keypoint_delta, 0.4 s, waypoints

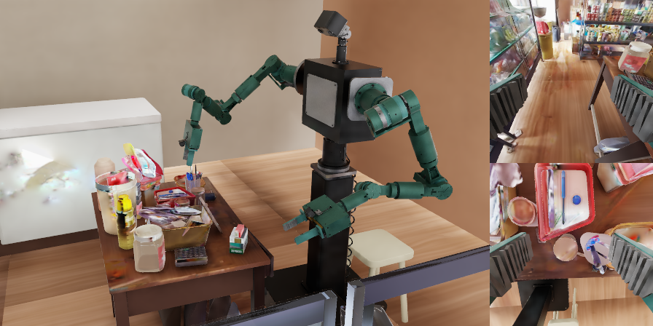R -254 689 1927, -21 98 -7, -30 0 95, 73. L 151 700 1278, -89 35 -30, -33 -2 94, 80. Camera 948, 0 34 94, 100 0 0

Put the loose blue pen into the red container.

R518483511502500495498500507 L500500500500500500500500500
